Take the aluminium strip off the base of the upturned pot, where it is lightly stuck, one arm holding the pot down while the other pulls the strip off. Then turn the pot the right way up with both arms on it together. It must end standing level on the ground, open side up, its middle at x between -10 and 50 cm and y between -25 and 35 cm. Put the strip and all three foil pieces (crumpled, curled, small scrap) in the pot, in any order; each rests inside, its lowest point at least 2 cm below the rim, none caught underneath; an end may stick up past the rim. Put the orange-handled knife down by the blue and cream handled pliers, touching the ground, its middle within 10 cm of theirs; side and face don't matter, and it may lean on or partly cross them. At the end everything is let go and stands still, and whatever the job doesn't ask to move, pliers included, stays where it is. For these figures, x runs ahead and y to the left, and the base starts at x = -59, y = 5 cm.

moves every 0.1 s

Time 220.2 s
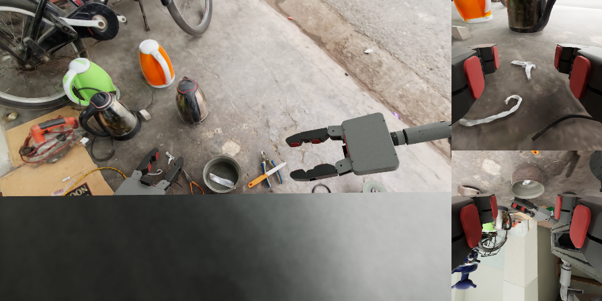C566 R561678326415553501499499400106e665579270 L433732351533533589593505464106e401629238 E500565

L501503501
L501504501
L500505500e499502507
L500504501
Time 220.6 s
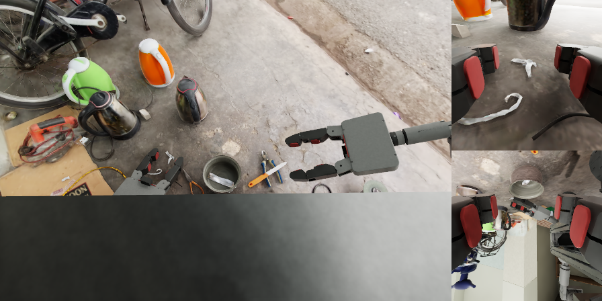C565 R563677325415553500500499400106e668578270 L436732349532533589593505465106e405628238 E500565

L501504501
L501503500e498498506
L500502500e499501504
L501502501e498500503
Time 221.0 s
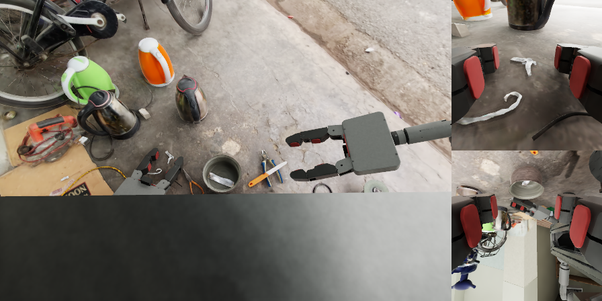C565 R563676325415553500500499400106e669577269 L436731349532533589593505465106e405628239 E500565

L501502501
L501502500
L500503500
L500503500
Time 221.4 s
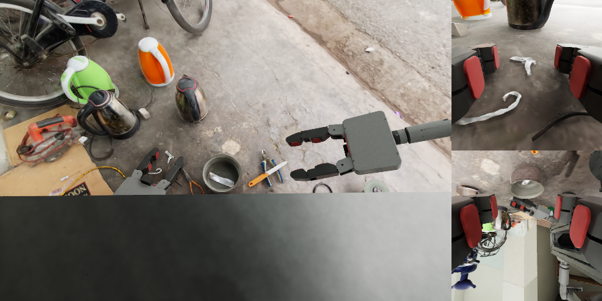C565 R563675325415553500500499400106e669576269 L436731349532532589593505465106e405628240 E500565

L501503500e499503502
L501502500e498500503
L501502500
L500500500
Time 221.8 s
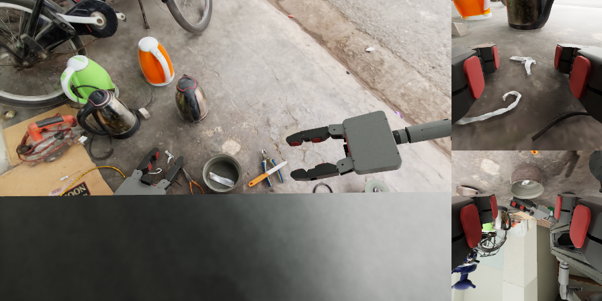C566 R566676319415553500500499400106e672577263 L439732344532532589593505464106e408629234 E500565

hold
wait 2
L500502499
L500504499
L500503500
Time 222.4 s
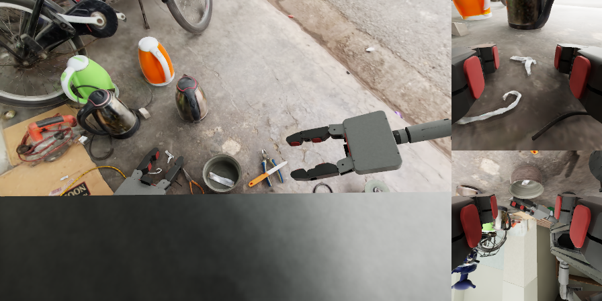C566 R566675319415553500499499400106e672577263 L439732344532532589593505464106e408629235 E500565

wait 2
L500502499
L500502499
L500502499
hold
L500502500
L500502499500500500480
L500502499500500500480
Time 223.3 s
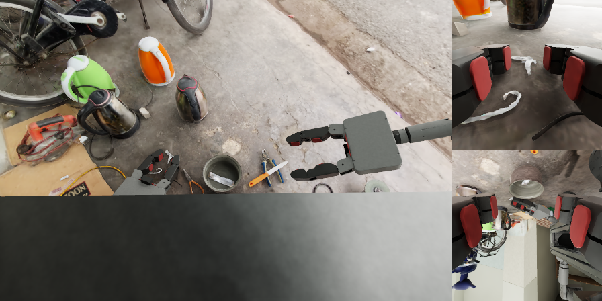C566 R566675319415553500499499400106e672577263 L439732344532532589593505464076e408629235 E500565

L501501499500500500496
L500502500500500500481
L500502500
L501502499500500500484
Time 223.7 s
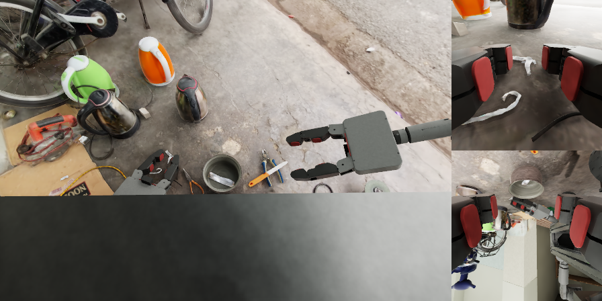C566 R566675319415553500499499400106e672577263 L439733344532533589593505464044e408629235 E500565

L501502500500500500469
L501502500500500500505
L501502500500500500483
L501502499500500499494
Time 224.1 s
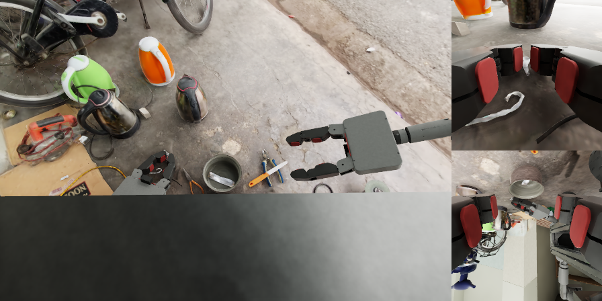C566 R566675319415553500499499400106e672577263 L439733345532533589593505465024e408629235 E500565

L501501499501500500506
L500501500501500500492
L500502500501500500496
L500501501501500499507
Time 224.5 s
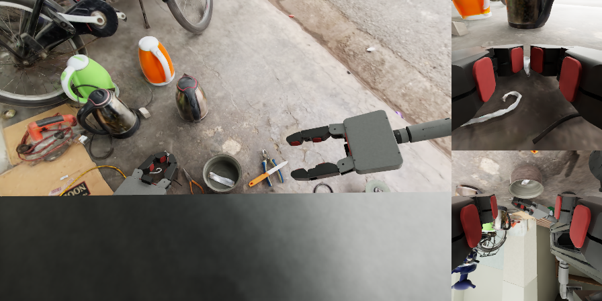C566 R566675319415553500500499400106e672577263 L439732345532532589593505464008e408629235 E500565

L500502500500500500505e499498502
Le500500501
L500501500500500500505
L500500500500500500505
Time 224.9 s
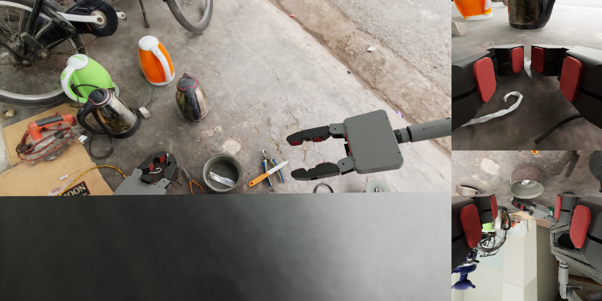C566 R566674319415553500500499400106e672577263 L439732345532532589593505465004e408629235 E500565

L500501499500500500505
L500500500500500500505
L500500500500500500505
L500500500500500500505
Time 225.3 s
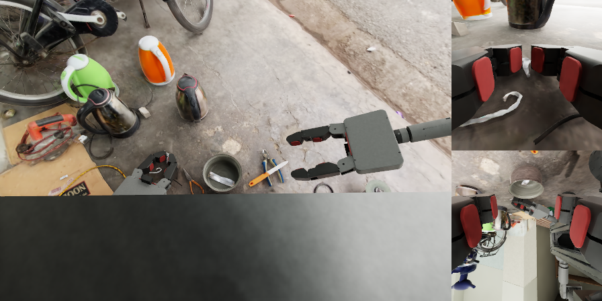C566 R566674319415553500500499400106e672577263 L439732345532532589593505464006e408629236 E500565

L500500500500500500505
L500500500500500500505
hold
L500501499500500500505
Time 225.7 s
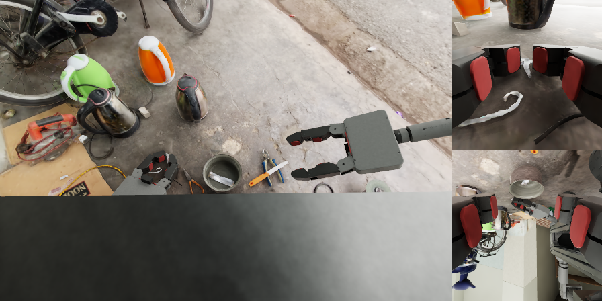C566 R566674319415553500500499400106e672577263 L439732345532532589593505464005e408629236 E500565

hold
L500501499500500500505
hold
L501500500500500500505
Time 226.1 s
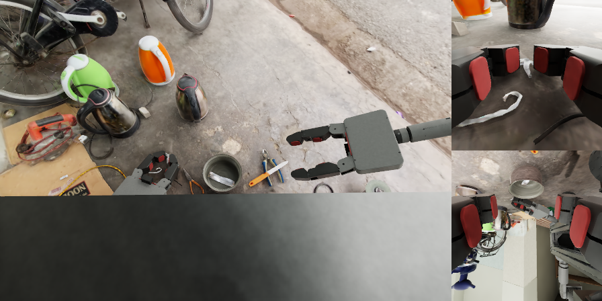C566 R566674319415553500500499400106e672577263 L439732345532532589593505464007e408629236 E500565

hold
hold
L499500500500500500505
L500499500500500500505
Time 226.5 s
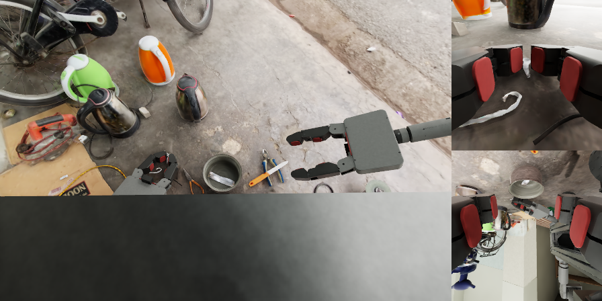C566 R566674319415553500500499400106e672577263 L439732345533532589593505464006e409629236 E500565

L500500500500500500505
hold
L500501499500500500505
L500500500500500500505
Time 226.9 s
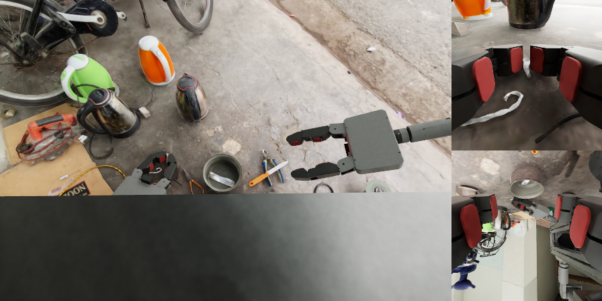C566 R566674319415553500500499400106e672577263 L439732345532532589593506464007e408629236 E500565

L500500500500500500505
L500503498499500500505
L501501499500500500505
hold
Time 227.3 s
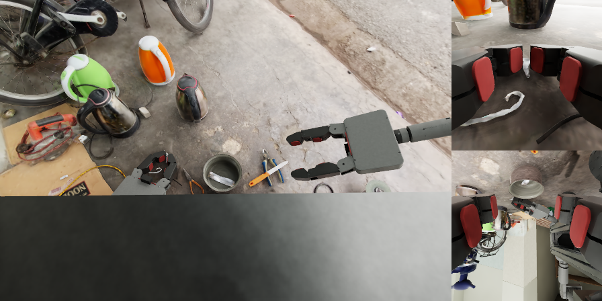C566 R566674319415553500500499400106e672577263 L439732345532532589593506464004e409629236 E500565

L500500500500500500505
L500499500500500500505
L500500499500500500505
hold
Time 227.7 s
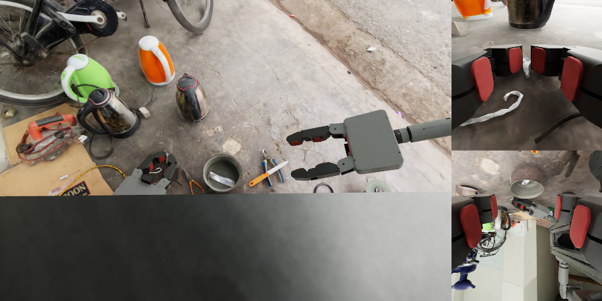C566 R566674319415553500500499400106e672577263 L439732345532532589593505464005e409629235 E500565

L500500500500500500505
hold
L500501500500500500505
L500499500500500500505
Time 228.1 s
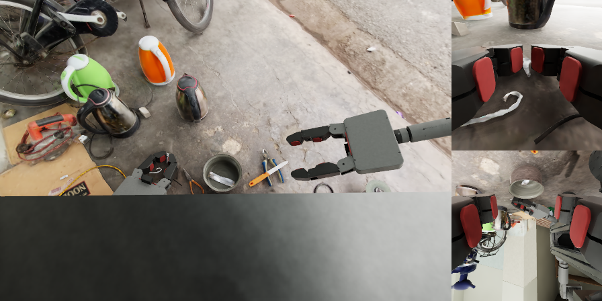C566 R566674319415553500499499400106e672577263 L439732345532532589593505464006e409629236 E500565

L500500500500500500505
L501500499500500500505
L500500500500500500505
L500500500500500500505
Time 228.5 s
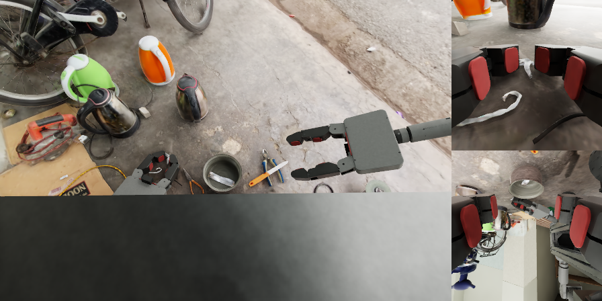C566 R566674319415553500500499400106e672577263 L439732345532532589593505464007e409629236 E500565

hold
L500504497499500501505
L500505497499500501505
L500501499500500500505
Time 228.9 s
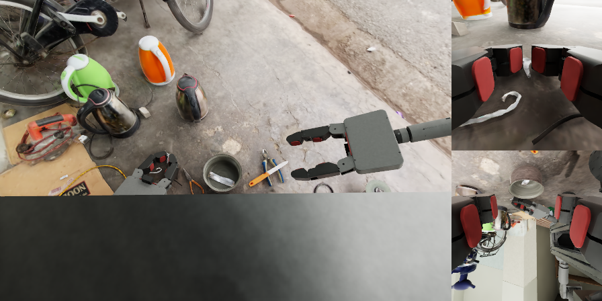C566 R566674319415553500500499400106e672577263 L440732345532532589593505464006e409629235 E500565

hold
L499505496499500500505
L498505496
L499501499500500500505
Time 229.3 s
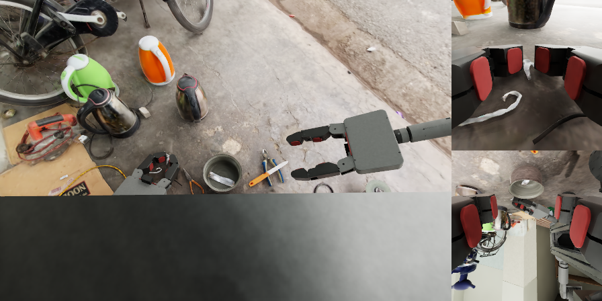C566 R566674319415553500500499400106e672577263 L439732345532532589593505465003e408629236 E500565

L500500500500500500505
L500500500500500500505
L499500500500500500505
L499500501500500500505
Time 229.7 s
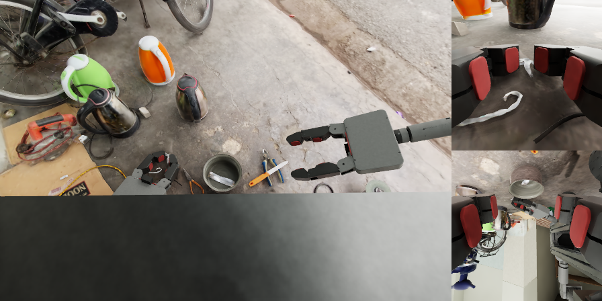C566 R566674319415553500500499400106e672577263 L439732345532532589593505464007e408629236 E500565

L500500500500500500495
hold
hold
L500500501
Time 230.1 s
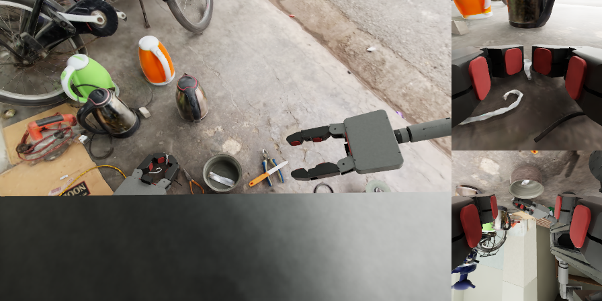C566 R566674319415553500500499400106e672577263 L439732345532532589593505465002e408629235 E500565

L500500500500500500505
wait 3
L500489500501508500500
L500479500501516499500
L501475498500519500500
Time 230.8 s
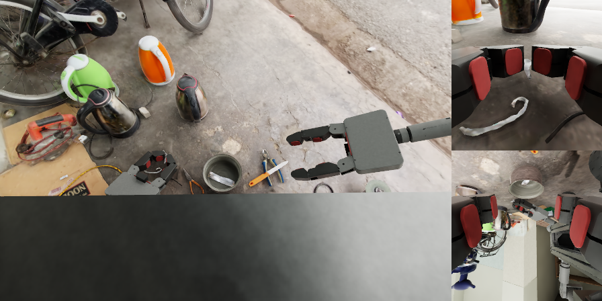C566 R566674319415553500500499400106e672577263 L439729345542532585589504455002e408629232 E500565

L502474498500520501500
L503472497499520501500
L503469498499519501500
L511468495498518503500
